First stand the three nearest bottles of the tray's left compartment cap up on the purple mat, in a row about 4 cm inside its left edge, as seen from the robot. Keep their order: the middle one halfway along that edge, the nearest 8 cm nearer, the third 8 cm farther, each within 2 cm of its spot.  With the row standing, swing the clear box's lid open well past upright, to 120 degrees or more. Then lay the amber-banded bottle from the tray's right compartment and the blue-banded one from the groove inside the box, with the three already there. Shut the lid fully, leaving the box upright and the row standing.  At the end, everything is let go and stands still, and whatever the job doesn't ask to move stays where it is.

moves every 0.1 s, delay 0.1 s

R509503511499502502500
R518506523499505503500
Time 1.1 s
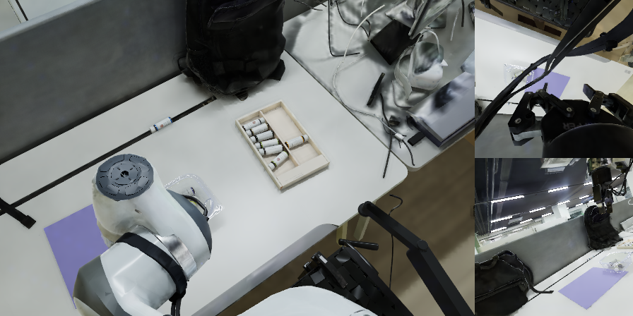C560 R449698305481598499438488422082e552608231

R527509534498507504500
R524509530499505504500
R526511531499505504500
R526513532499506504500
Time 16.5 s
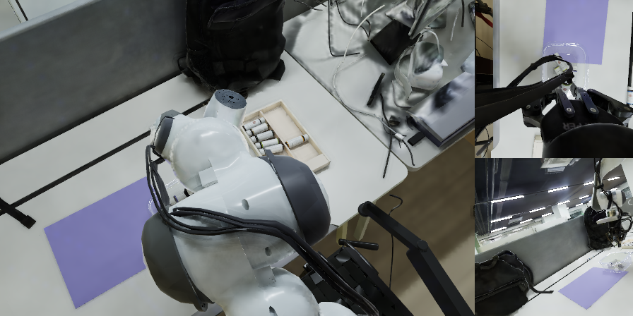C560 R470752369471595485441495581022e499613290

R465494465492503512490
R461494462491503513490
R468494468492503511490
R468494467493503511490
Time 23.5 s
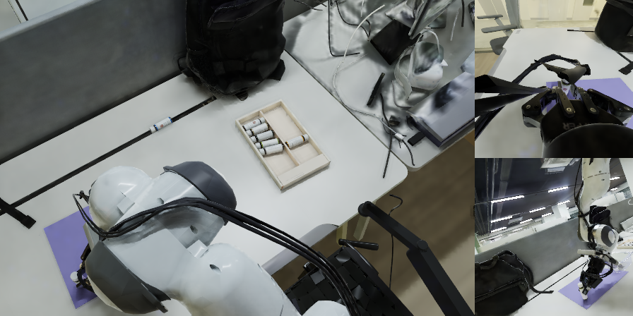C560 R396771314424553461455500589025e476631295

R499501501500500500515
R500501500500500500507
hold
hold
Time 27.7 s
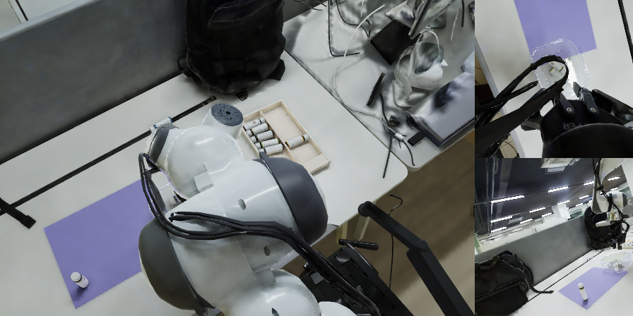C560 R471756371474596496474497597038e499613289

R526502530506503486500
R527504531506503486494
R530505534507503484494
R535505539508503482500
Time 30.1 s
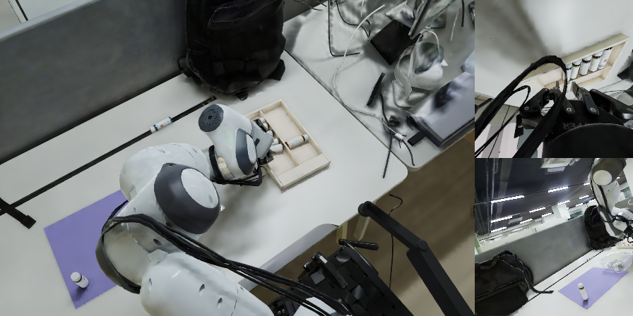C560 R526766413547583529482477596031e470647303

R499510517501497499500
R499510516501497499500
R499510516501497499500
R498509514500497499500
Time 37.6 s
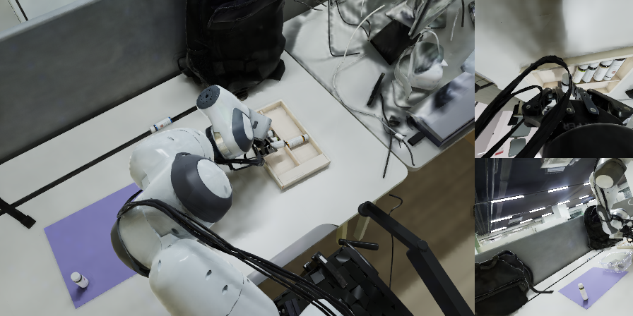C560 R527768415551585513474501596022e474650309

R501502504
R502501504
R502501504
R502502503
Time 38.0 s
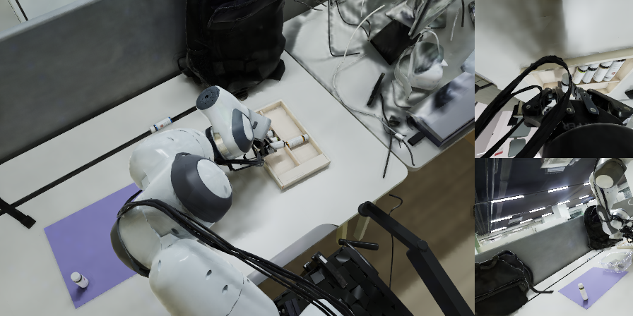C560 R526768415551585514473501596022e474650309

R502502503
R502502502
R501502502
R501501502
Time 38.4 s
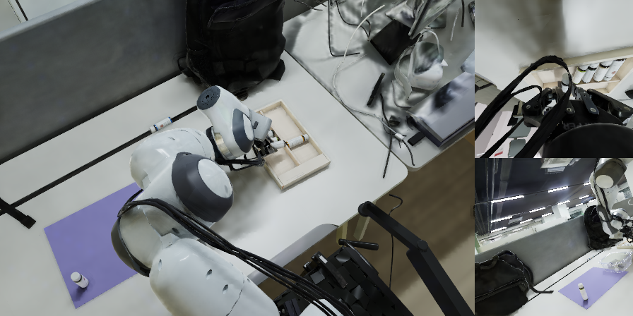C560 R527769416551585514473500596022e474650310

R500501502
R500501502
R500500502
R500500502
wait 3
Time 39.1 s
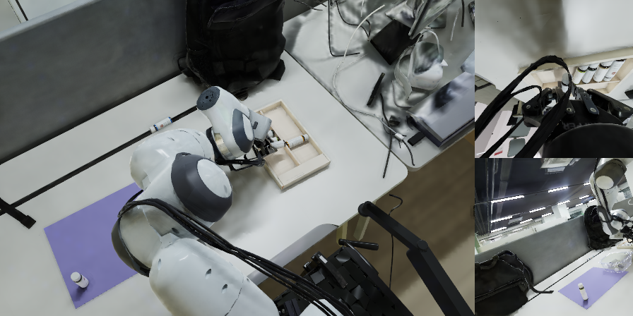C560 R527769416551585514473500596022e474650310

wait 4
R484486490498500506490
R468471481495499513490
R457468474494498517490
R449468465492499519490
R446473458492499520490
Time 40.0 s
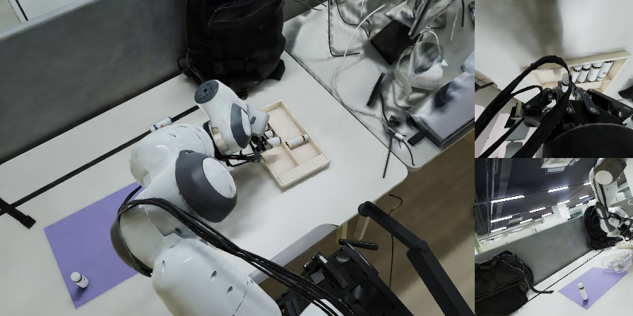C560 R522764416546588513471500596022e475645308

R457482461493500516490
R458487461493500516490
R458490460493500516490
R454491459493500517490
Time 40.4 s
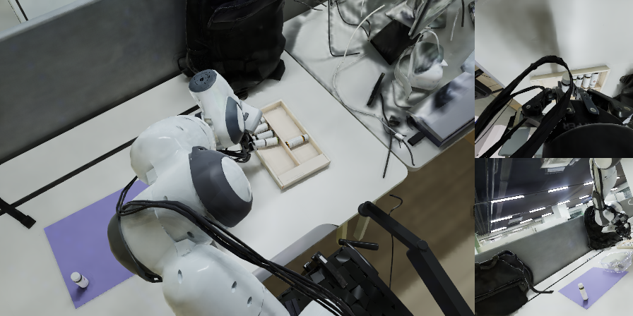C560 R510758410534594509470501595022e480634303

R462491464494500514490
R460490463493499515490
R458490462493499516490
R453490459493499517490
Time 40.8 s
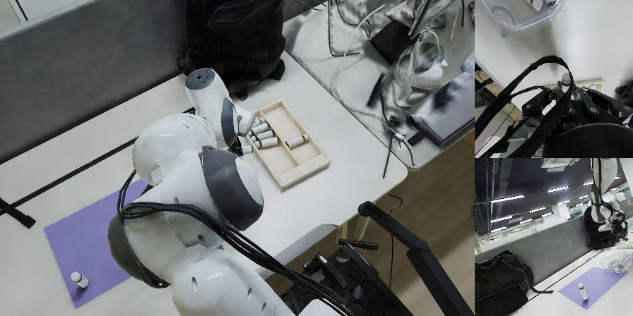C560 R500756403524597505469502595022e483629300

R462491465494500514490
R461491464494500515490
R460491463493500515490
R456491460492500517490
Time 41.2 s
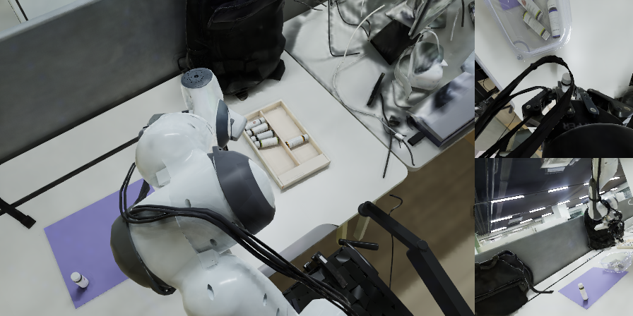C560 R489754397513599502467503594022e486624297

R464492466494500514490
R464492466494500515490
R462492464493500515490
R457492461492500517490
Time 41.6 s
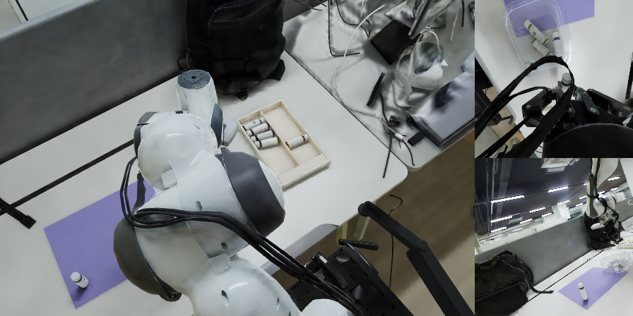C560 R479753391503600498466503594022e488621295

R465492466494500514490
R465492466494500514490
R463493464493500514490
R458493462493500516490
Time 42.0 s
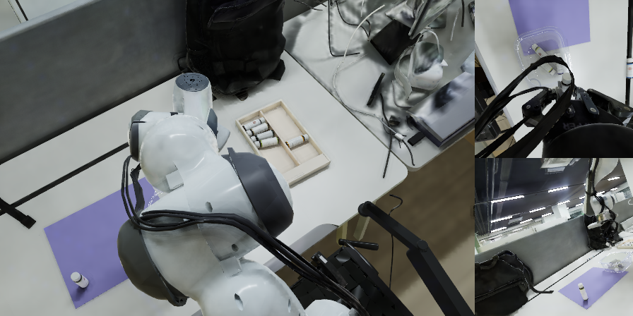C560 R467752384490599493464503593022e490619293

R466493467494500513490
R466493467494500513490
R464493465493500514490
R460493462492500516490
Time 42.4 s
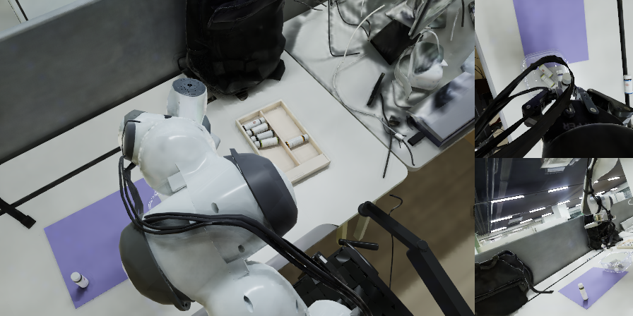C560 R457752378480597488462503593022e491617292

R469494468494500513490
R468494468494500513490
R465494466493500514490
R460494463492500515490
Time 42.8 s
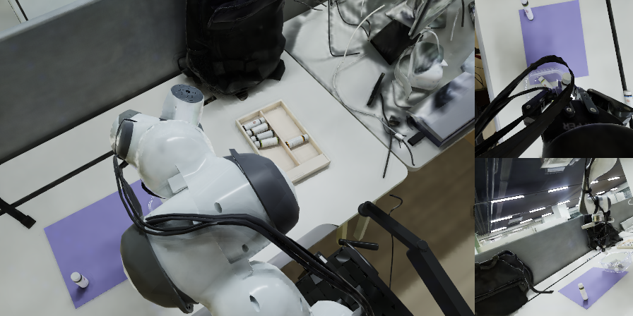C560 R446751371469594484461503592022e492617291

R469495468494500512490
R469495469494500513490
R467496467493500514490
R462496465493500515490
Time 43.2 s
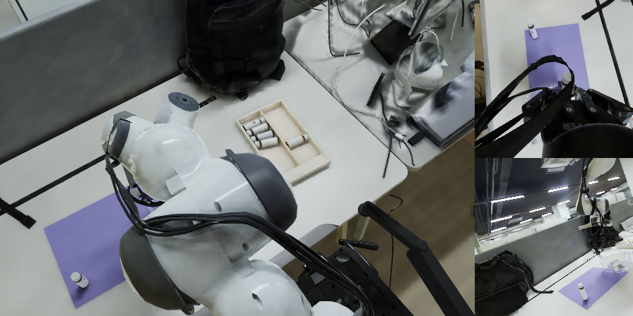C560 R435751364459589479459503591022e492617291

R471497470494501512490
R470499470494501512490
R467500469493500512490
R462502467492500514490
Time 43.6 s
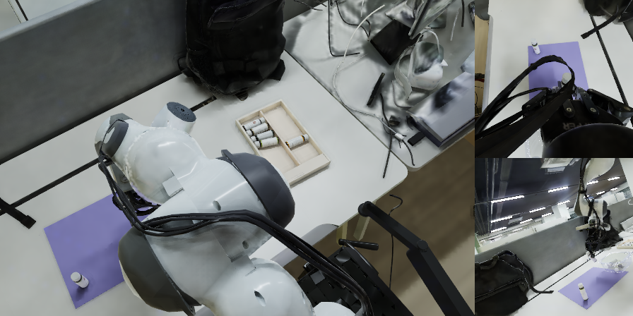C560 R426750358450583475458502591022e491617291

R471503474493500511490
R470506475494501511490
R467507475493501512490
R461508473493500513490
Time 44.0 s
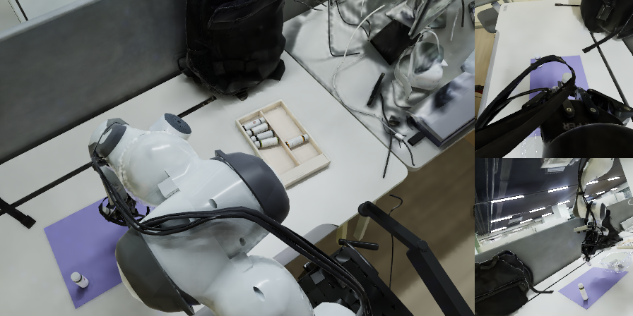C560 R415750350441575470456501590022e490618292

R468508478494500511490
R467510479494500511490
R464511479493501512490
R460512476492501513490
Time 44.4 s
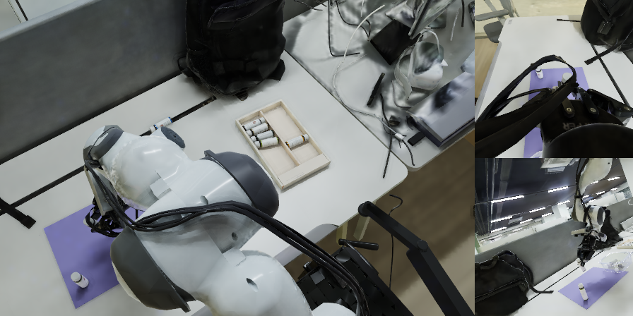C560 R405751343434567466454500589022e487621293

R468512481494501511490
R469517482494501509490
R468521482495501508490
R466523481495501507490
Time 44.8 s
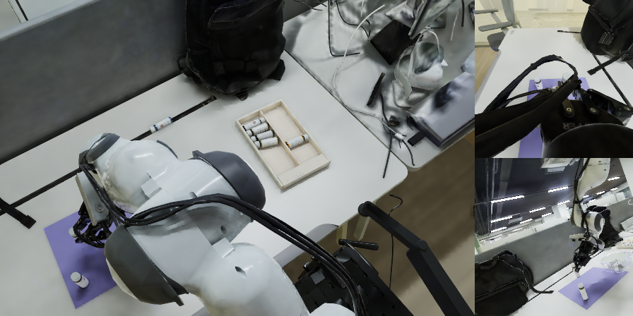C560 R396754337428559463453499588022e484625296

R472521484496501506490
R479524488496502504490
R485525492497502502490
R489524494497502501490
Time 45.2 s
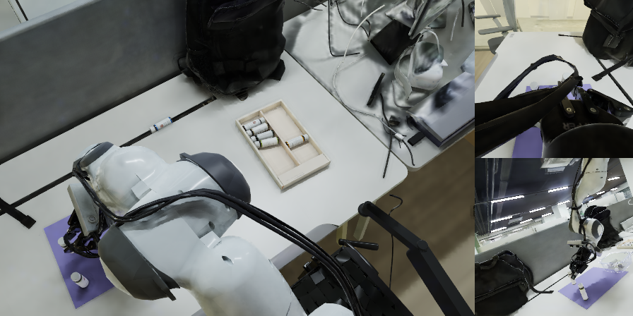C560 R388760333426555461453499588022e480630299

R490523495498502501490
R492519495498502501490
R494517496498503501490
R496516496498503500490
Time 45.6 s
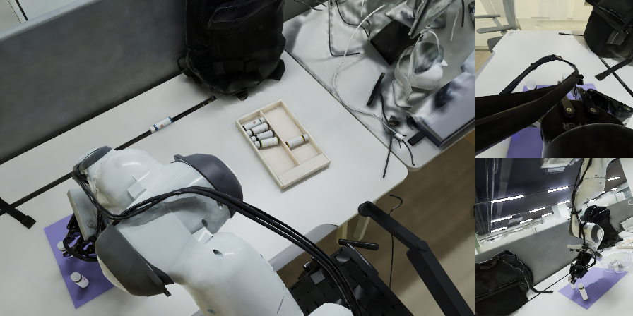C560 R386765332426554460452499588022e477634300

R497516497498503500490
R497516497
R498516497
R498514496
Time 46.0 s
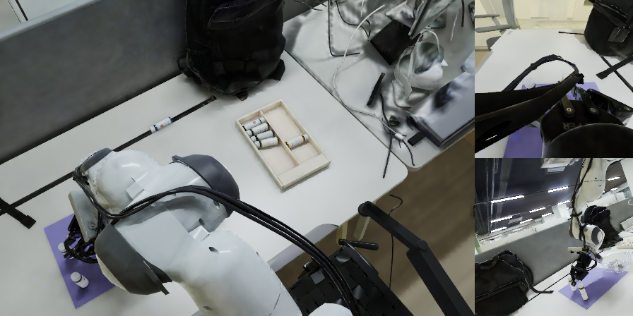C560 R386767332425553460453499588022e476636301

R498511496
R498508496
R498506497
R498506497
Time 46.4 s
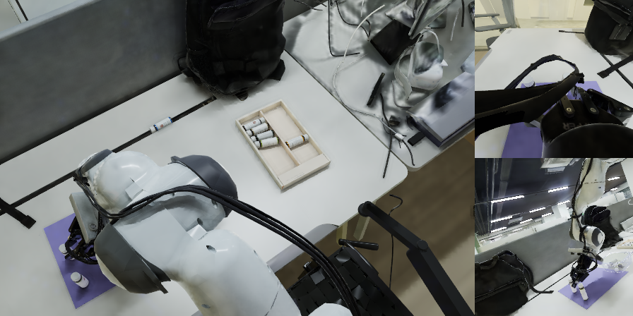C560 R386769332425553461453499588022e476638302

R499506497
R500505497
R500503498
hold
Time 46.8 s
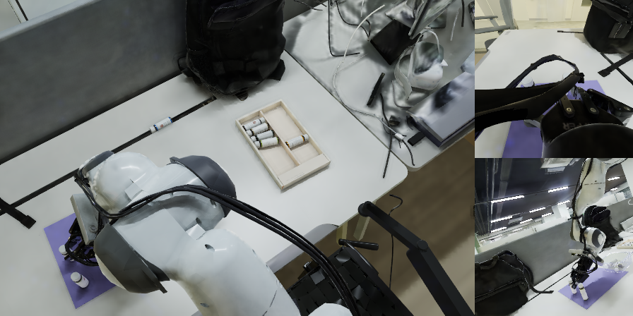C560 R385770331424552461455500589022e475638302

hold
hold
hold
hold
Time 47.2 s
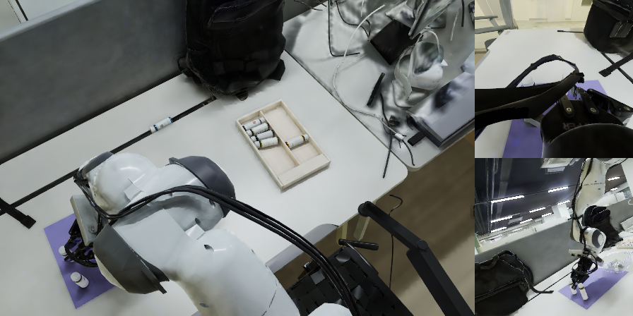C560 R385771331424553461455500589022e475638302

hold
hold
R501498500500500500522
R501499500500500500522
R501499500500500500522
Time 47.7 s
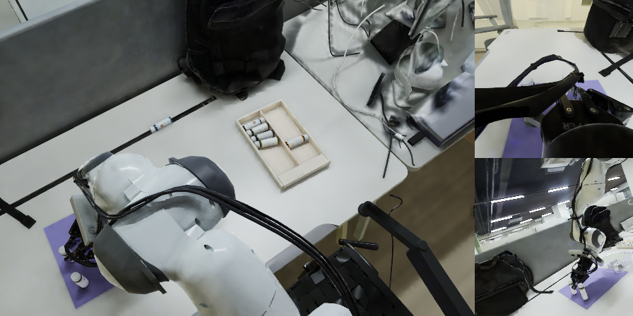C560 R385771331424553461455500589025e475638302

R501499500500500500515
R501499500500500500507
hold
hold
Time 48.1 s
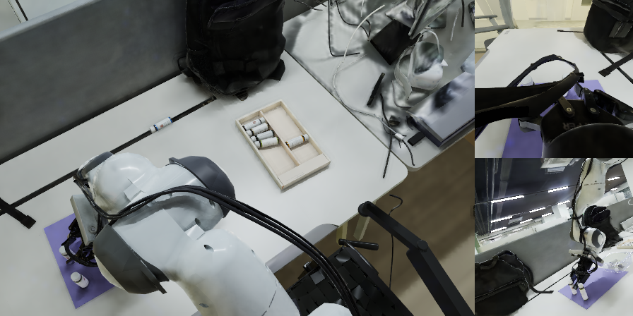C560 R385771331424553462455500589044e475638302

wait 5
R516486508
R531472517500500499500
R542468523502500496500
R548468523502500493500
R548472520502501491500
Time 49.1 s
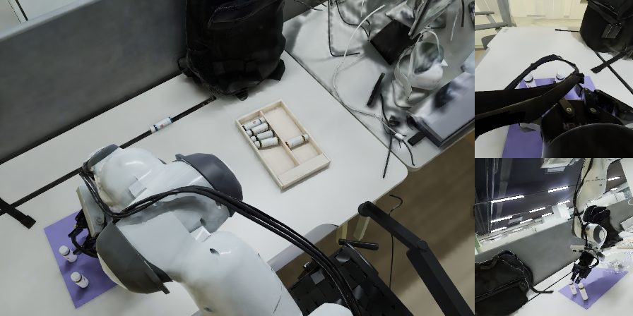C560 R391766338425555464456498590044e478634301

R535481509500501492500
R535487509502501490500
R537492511503501487500
R542493517504502485500
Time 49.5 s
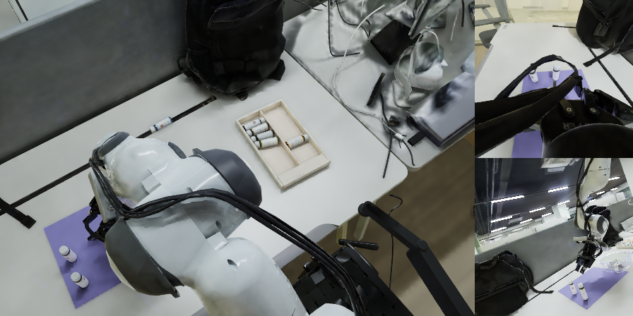C560 R402759344428561468458498591044e483627298

R533494512503502488500
R534494514504502488500
R536495515505502486500
R541496519505502484500
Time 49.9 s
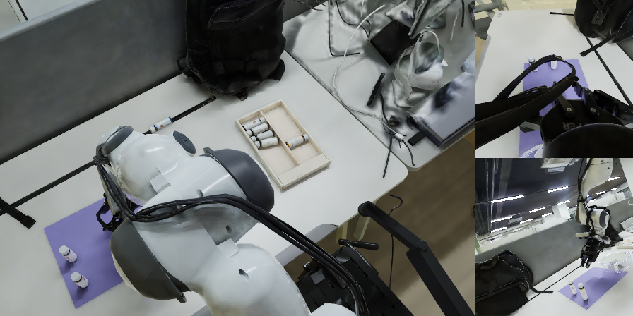C560 R412758350434570473460497592044e487623296

R531496513504502488500
R532496514504502488500
R536497516505502486500
R542498520506503484500
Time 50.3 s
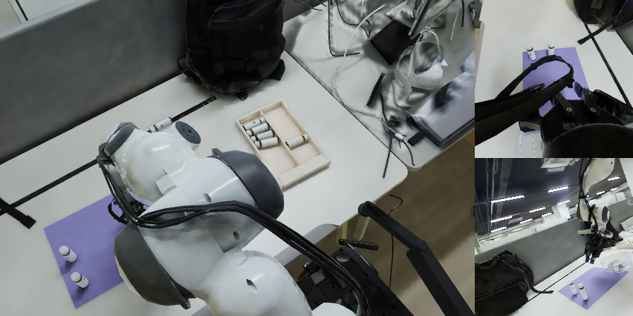C560 R421756356442579479463497593044e489620294

R531497515504502488500
R532497516504502488495
R535497518505502487495
R541498522506503485500
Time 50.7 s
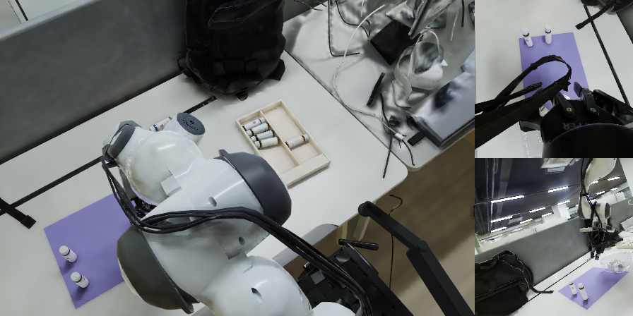C560 R431756363451586485465496594040e491618292

R531498516504502488500
R531498516505502488500
R534499519505502487500
R539499523506503485500
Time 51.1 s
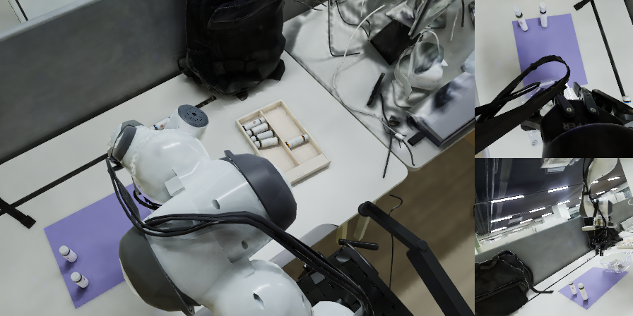C560 R441755369460591491467495594038e492617291

R529499517505502488500
R530499518505502488500
R533499520506502487500
R539500524507503485500
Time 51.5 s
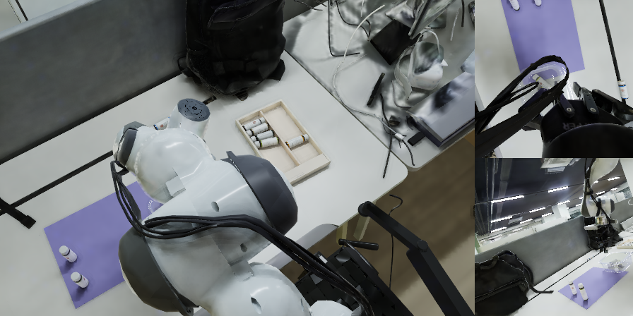C560 R451755375471596498469493595038e492616290

R530500518505502488500
R530502519505502488500
R533503522506502487500
R538504527507502485500
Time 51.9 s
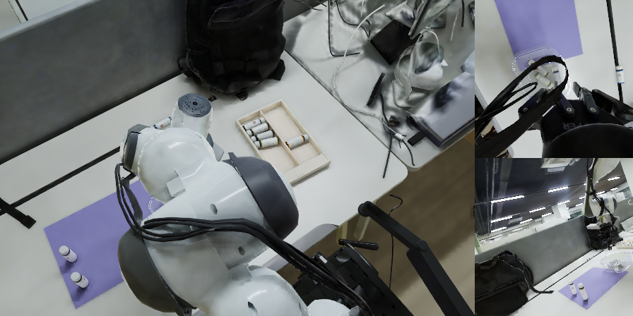C560 R461754381481598504472491595038e491616290

R530506522505501487500
R531507523506502487494
R533508527507502485494
R538508531507502483500
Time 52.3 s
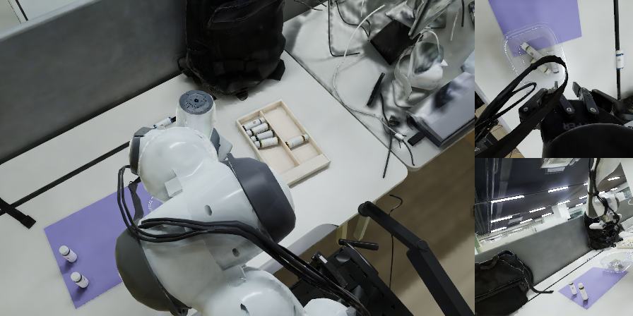C560 R471754387491599509474489596034e490617290

R528508525506501486500
R529508527506501486500
R531508531507502485500
R537508535508502484500
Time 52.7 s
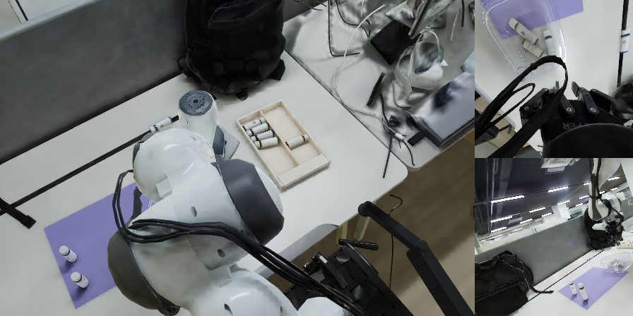C560 R481755392503599515475486596032e487619291

R528507530506501487500
R529509531506501486500
R531509533506501485500
R536509536507501483500
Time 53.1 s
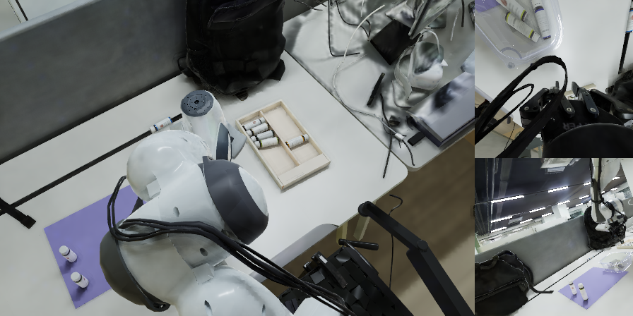C560 R491756398514597520477484596032e483623293

R527508530506500486500
R528510531506501485500
R530511533507501484500
R535512536508501482500
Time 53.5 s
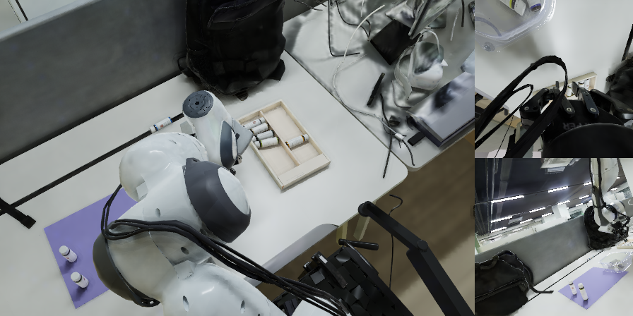C560 R500757405525594525478481596032e478629295

R527511531506500485500
R528514531505500486500
R529515533505500486500
R532516534505500487500
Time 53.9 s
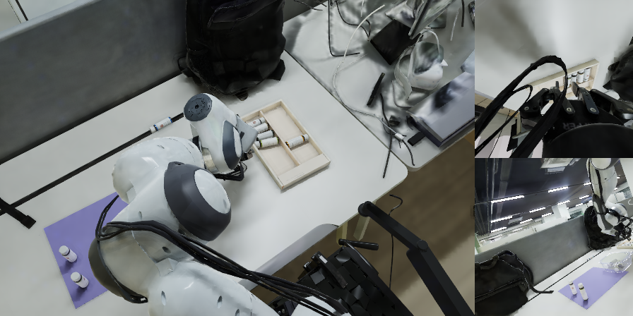C560 R509758411535589528479478595032e473636297

R527515530504499489500
R524519527502498491500
R519521524501498493500
R515521522500498495500
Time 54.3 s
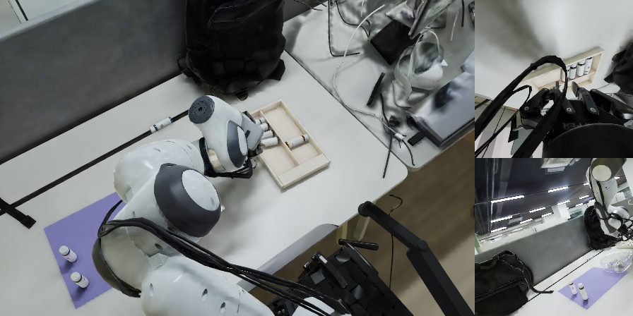C560 R518761417544584532479475595032e470645302

R512521520500498497500
R508521517500497498500
R505520515499497498500
R504520513499497498500
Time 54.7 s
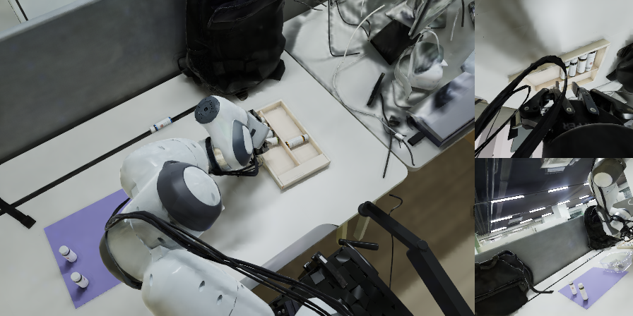C560 R522763420546583532479475594032e470648305

R502519513499497499500
R503520512499497499500
R503519512499497499500
R501518510498497499500
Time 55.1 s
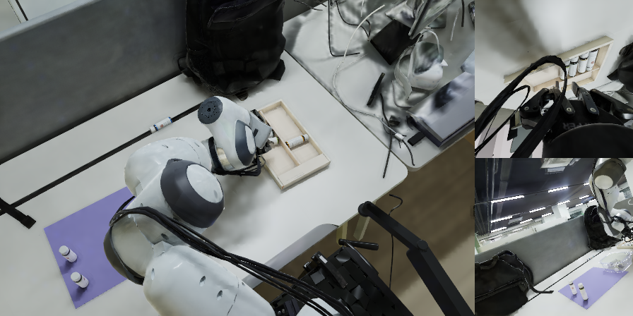C560 R525765422546582533479474594032e471650307

R499516509498497499500
R497515508498497499500
R497514507498497499500
R497514506498497499500
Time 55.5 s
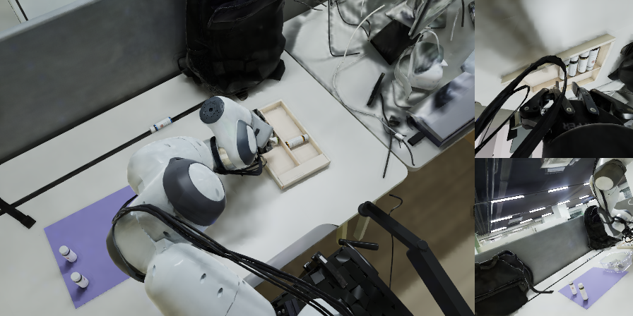C560 R525766423546582533479474594032e471651308

R497514506498497499500
R498513505498497499500
R500509504
R501504503
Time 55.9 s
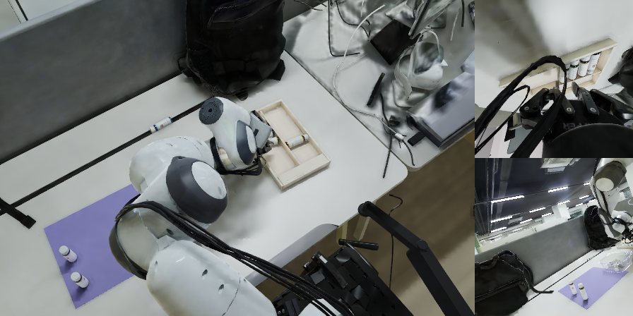C560 R524769424546583532477476594032e472653309

hold
R499498500
R498498499
R499498498
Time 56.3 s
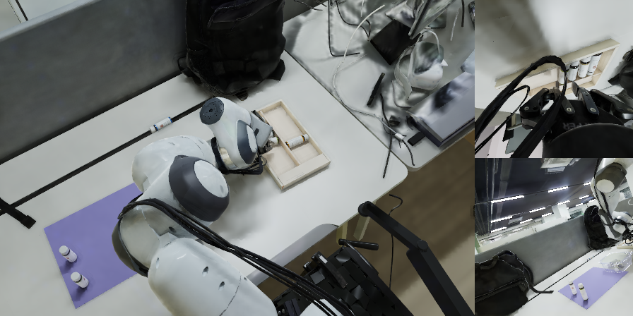C560 R525770425546582533476476594032e473654311

R499499498
R499499497
R499499497
R499499497
R499499497
R499499497
R500499497
R500499497
R501499498
R501498498
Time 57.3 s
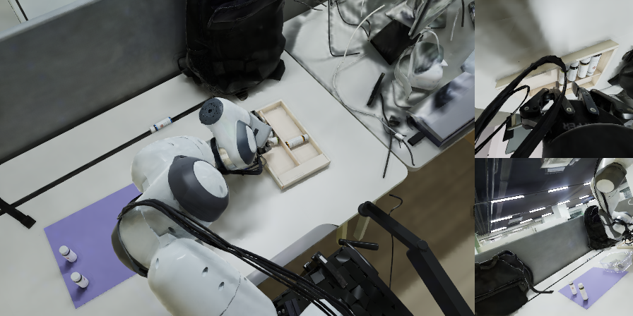C560 R524770425546582533476476594032e473654310

R500498499
R500498499
R500498500
hold
hold
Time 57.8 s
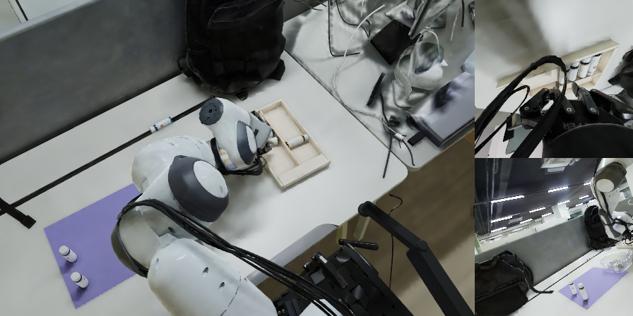C560 R524769425546582533476476594032e473653310

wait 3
R499506501
R498512503
R498517503
R498521503
R500524504
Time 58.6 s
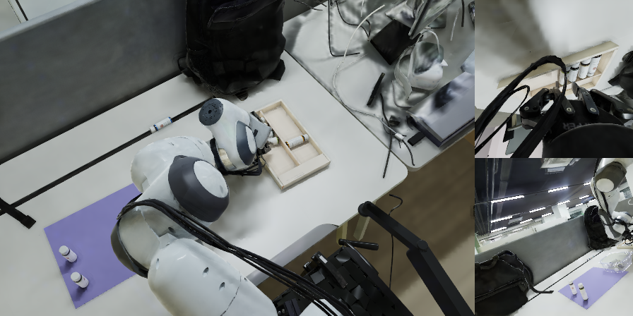C560 R524770424546583532476476594032e472653310

R502525506
R502521508
R502516509
R502512510
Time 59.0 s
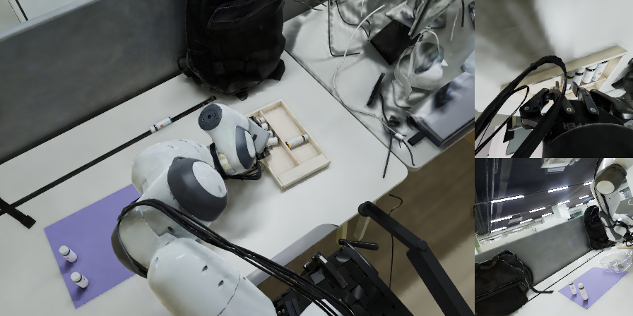C560 R524774423546583532476477594032e472655311

R501510510
R501511509497501499500
R501512508492501498500
R502512506488501497500
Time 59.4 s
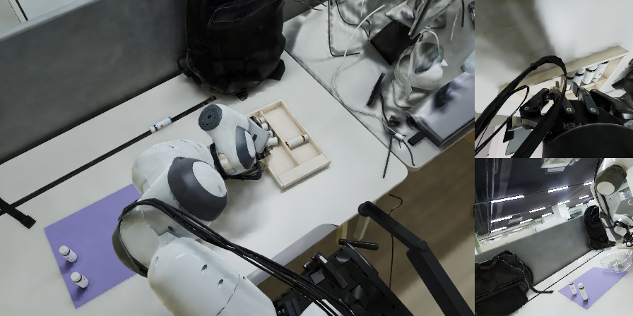C560 R524775423546583531476478594032e472656311

R502513502485500496500
R503514500483499495500
R503514500482499495500
R502512502487498496500
